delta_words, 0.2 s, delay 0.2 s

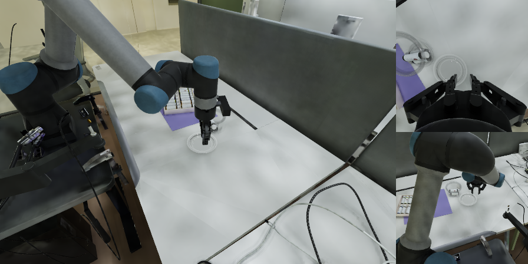R 25 492 525, 0 100 0, 10 -1 -100, 35. Camera 583, 0 66 75, 100 0 0

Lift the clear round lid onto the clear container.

R down 3 tipaway 0 open 1
